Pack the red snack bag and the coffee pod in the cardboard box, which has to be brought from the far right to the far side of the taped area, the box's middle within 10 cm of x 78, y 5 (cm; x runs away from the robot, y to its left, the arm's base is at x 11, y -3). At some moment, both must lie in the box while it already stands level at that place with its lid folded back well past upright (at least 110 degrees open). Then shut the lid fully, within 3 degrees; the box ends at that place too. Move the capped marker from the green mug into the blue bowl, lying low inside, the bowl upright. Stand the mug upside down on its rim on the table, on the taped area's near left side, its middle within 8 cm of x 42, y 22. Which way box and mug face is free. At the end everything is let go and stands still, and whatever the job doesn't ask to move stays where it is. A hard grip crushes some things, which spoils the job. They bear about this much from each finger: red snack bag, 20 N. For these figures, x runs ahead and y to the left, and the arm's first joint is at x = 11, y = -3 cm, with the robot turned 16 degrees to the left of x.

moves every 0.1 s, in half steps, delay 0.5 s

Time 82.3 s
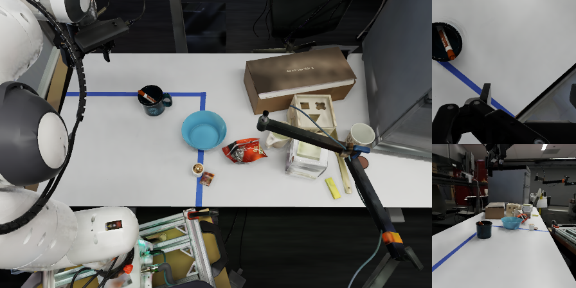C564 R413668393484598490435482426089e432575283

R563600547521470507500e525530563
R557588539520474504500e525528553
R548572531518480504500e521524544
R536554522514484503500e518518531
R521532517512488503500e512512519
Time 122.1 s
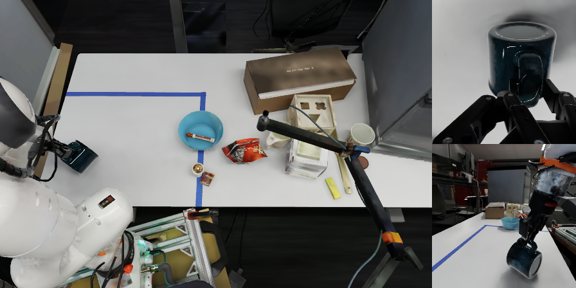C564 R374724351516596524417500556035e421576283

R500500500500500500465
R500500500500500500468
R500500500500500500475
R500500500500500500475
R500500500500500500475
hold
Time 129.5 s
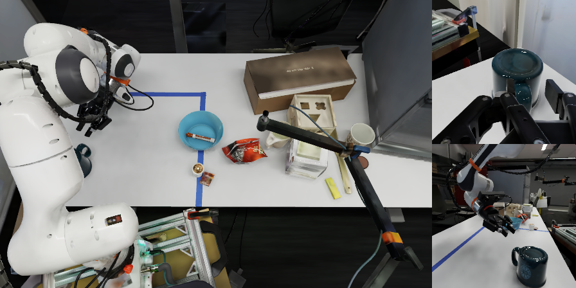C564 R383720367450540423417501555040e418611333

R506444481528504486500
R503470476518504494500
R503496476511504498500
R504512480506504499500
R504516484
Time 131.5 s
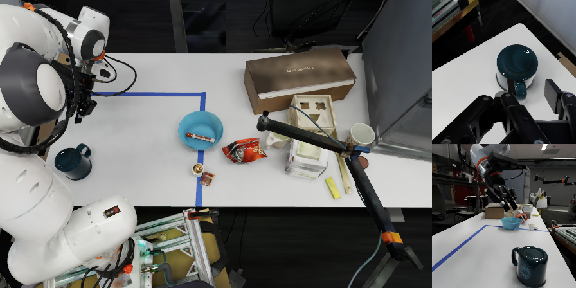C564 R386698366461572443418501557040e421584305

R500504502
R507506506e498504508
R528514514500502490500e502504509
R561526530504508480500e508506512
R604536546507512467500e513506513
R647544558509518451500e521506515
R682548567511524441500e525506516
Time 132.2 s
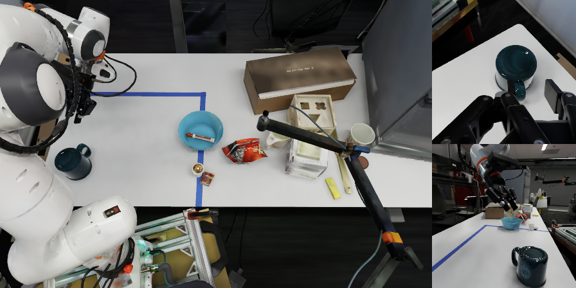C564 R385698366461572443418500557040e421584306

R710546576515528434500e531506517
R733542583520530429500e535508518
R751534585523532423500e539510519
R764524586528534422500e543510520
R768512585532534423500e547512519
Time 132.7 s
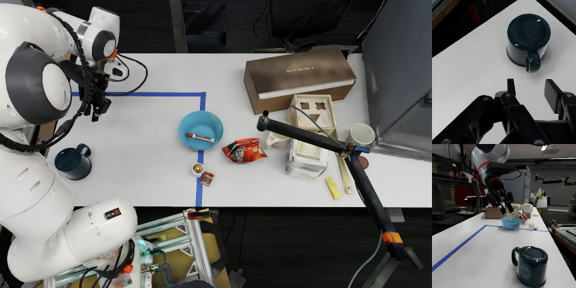C564 R400705373469580449422509562040e423585307

R766498582535532428500e549512519
R759488577538528431500e551512518
R747478570539524435500e552514514
R730472564540520441500e555514512
R709470557540518450500e553514510
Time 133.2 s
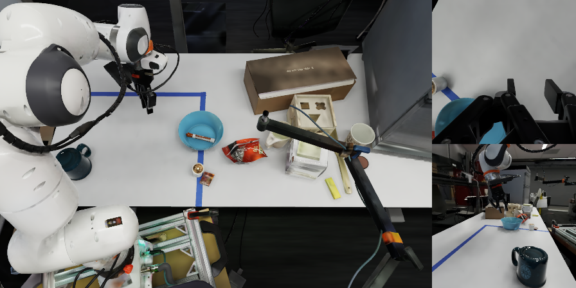C564 R448713388501594466445529578040e430586310

R686470550541514456500e554514508
R663472543539510462500e550512505
R638474535536506469500e547512502
R614478530530502474500e543512501
R593482525527500479500e539510501
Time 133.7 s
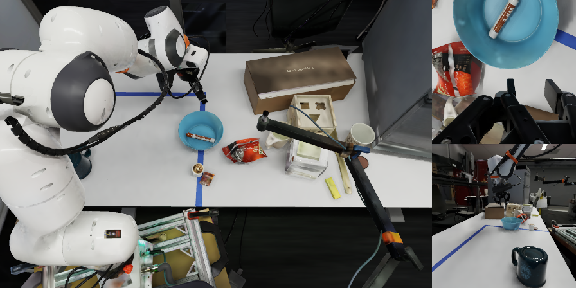C564 R498711399537592487470525592040e440587312

R573486523522500484500e533510501
R553490520519500490500e526508502
R534490520514498493500e518508502
R518492518510498494500e512506503
R508492518505498495500
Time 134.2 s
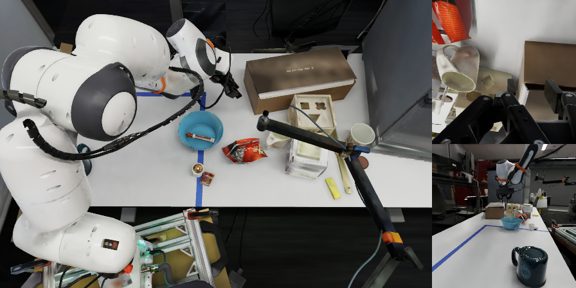C564 R527707403555583505479509597040e449589312

R504492517
R504492517
R507492516
R508494512
R506498508
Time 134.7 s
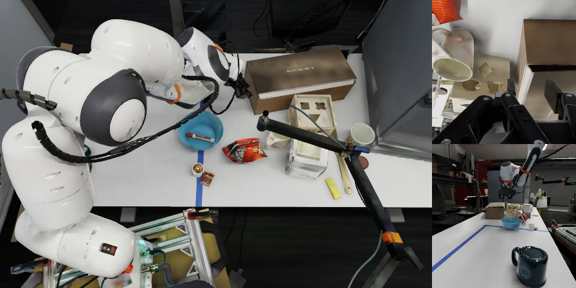C564 R535706403559580512479501598040e453590311

R503500503
hold
hold
hold
hold
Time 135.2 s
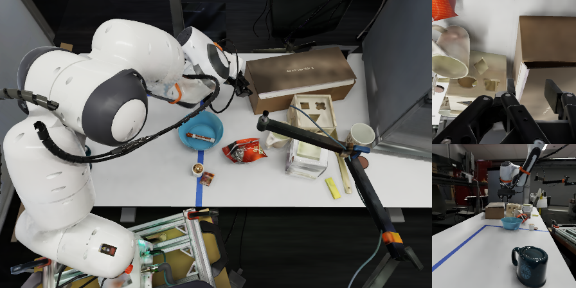C564 R536705405560579513478500598040e453590312

R510524500504500484500
R520550504507500467500
R527576506510500455500
R528592514511500451500
R529590519510500455500
R530578521509500459500
R528560523509498471500
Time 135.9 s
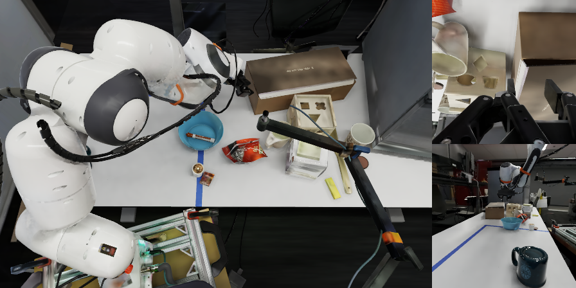C564 R537706406564576514478500598040e453591313

R527546518506498481500
R529520515502500490500
R530498511501500494500
R527482508
R523476505
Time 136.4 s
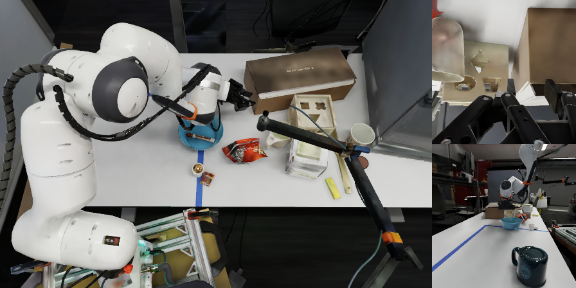C564 R541723406581556518478501597040e450602327

R522478501
R520478500
R516476500
R512472501
R508466500
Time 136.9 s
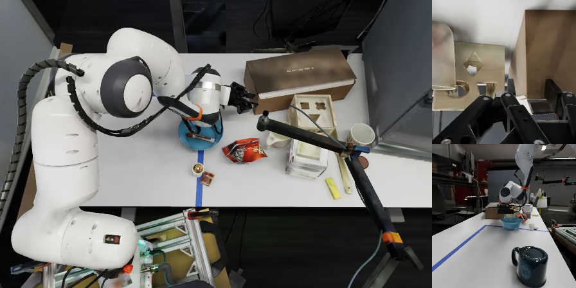C564 R545727408584550520477500597040e449609332

R504462499
R502456500493498503500
R500448500495500503500
R500440502
R497436503
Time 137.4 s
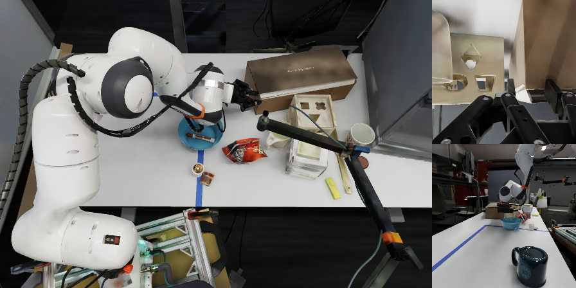C564 R547725409585549520478498598040e450609332

R497434503
R495434505495500503500
R494434509495500503500
R491434512495500503500
R490434516495500503500
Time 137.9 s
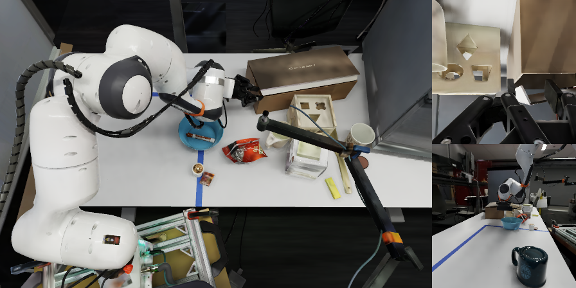C564 R548719412585548521477498597040e450607330

R488434518495500503500
R490450510493500503500
R489464502493500503500
R491478494494502501500
R494484490
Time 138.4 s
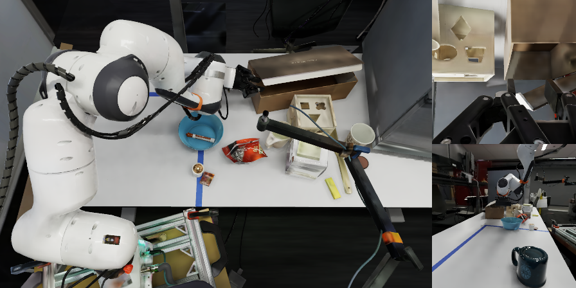C564 R548711415585549521477498597040e449603328

R494486488
R494486490
R494486490
R494488492
R494494490
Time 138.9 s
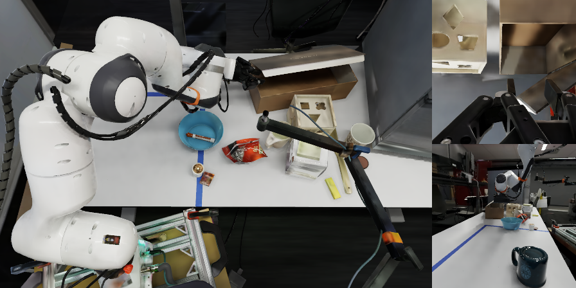C564 R548704418585549521477498597040e449601326

R494498490
R496502491
R497504493
R499504496
R500504498
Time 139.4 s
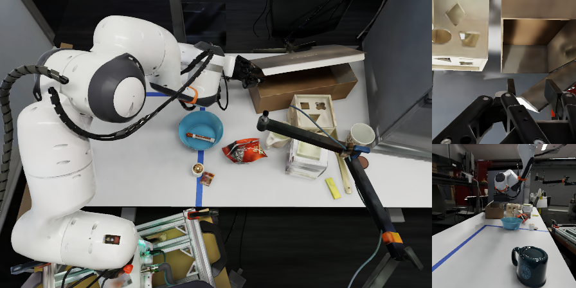C564 R548702418585549520478500597040e449600325

hold
hold
hold
hold
R494520492500500510500
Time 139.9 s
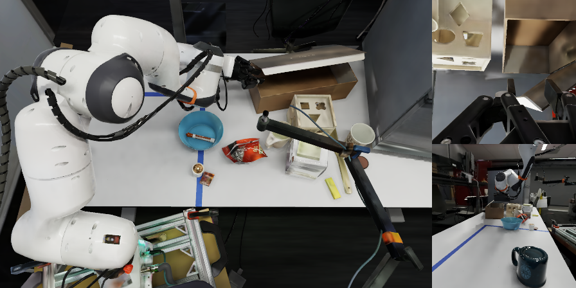C564 R547702417585550519478501598040e448599324

R487540485498500520500
R497564477493500533500
R514578472492500543500
R533578479493500541500
R546576488495498534500
R548572505498496520500
R547566521502496511500
R537554529503496505500
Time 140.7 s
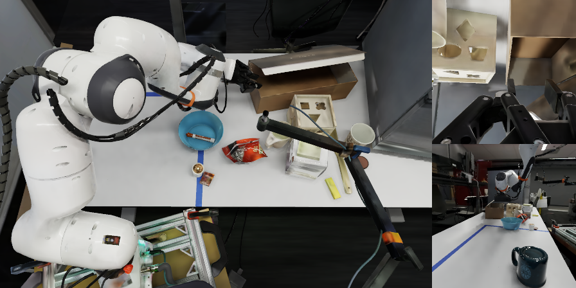C564 R545708414580558516480501598040e450600324

R534548532
R532542532
R532538530
R533536528
R529532525
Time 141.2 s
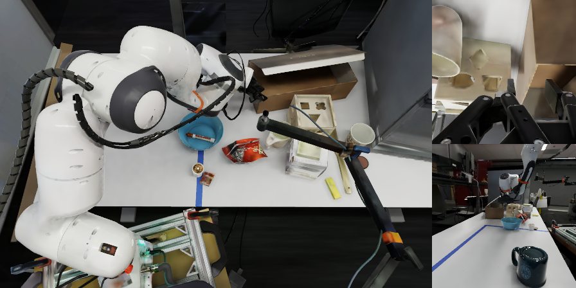C564 R552718408569571512481502598040e459602324

R527532525
R527532525
R527532527
R523528524
R519524523
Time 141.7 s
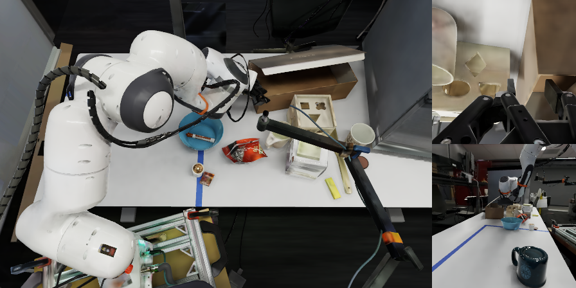C564 R555723409569571512481502598040e461607326

R516520522
R514518522503496503460
R514518522503496503460
R513516517502498502463
R510514510502498500473
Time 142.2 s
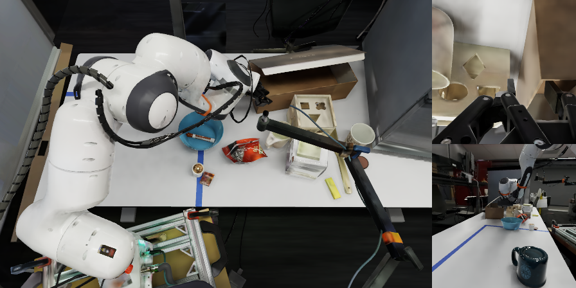C564 R557725410569571512481502598040e463610328

R505508507500500500482
R499502504500500500491
hold
hold
hold
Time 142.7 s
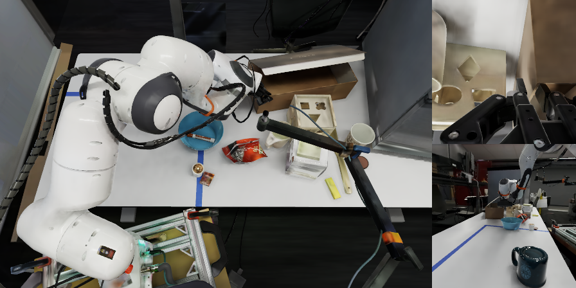C564 R559727412568572514479501598014e464612328

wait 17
R495486497
R488474497
R472468498
R460462497500504500496
R444464496
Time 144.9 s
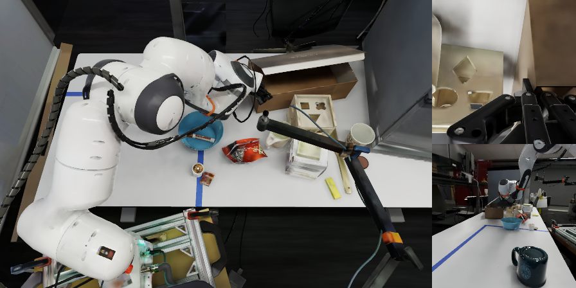C564 R559728413568572514479500598004e465613329

R433470495502508500496
R421476495504510501496
R412480492504512499496
R412482492506512499496
R410480492506512499496
R410480492506512499496
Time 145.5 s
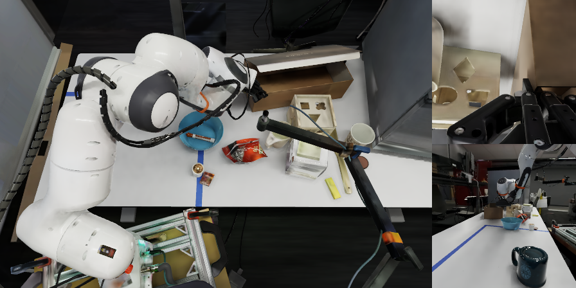C564 R555726414568572513479502598004e462611328

R416478491506512499496
R414478491506512499496
R414478491506512499496
R418480492508512500496
R415480493508512500496
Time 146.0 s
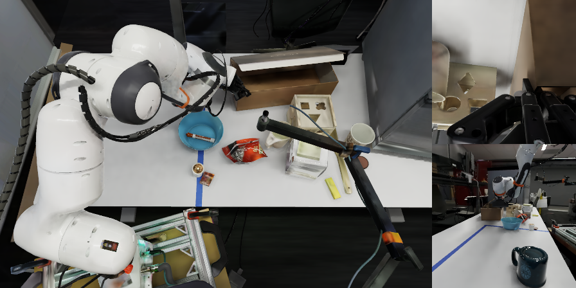C564 R538726415568572510483503598004e454606328

R415480493508510500496
R417480494508510500496
R417480494508510500496
R415480493508510500496
R419480496508510500496
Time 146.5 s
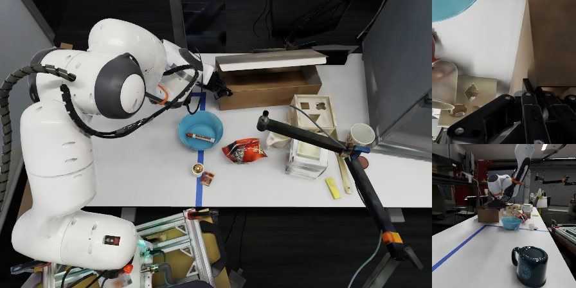C564 R518725415569572506487504599004e446602327

R417480496508508500496
R416480498508508500496
R421480497508508500496
R419480496509508498496
R418480498509508498496
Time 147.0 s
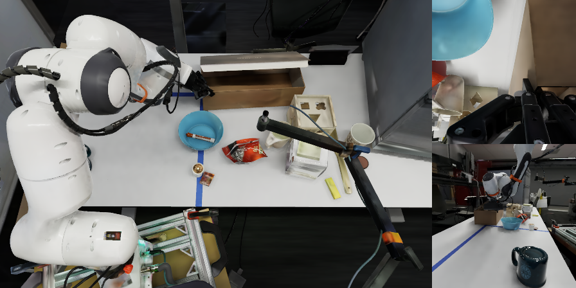C564 R502725415569572505490504599004e440599326

R420480499509508498496
R420480500508508500496
R418480500508506500496
R422482501508506500496
R420482500511506498496
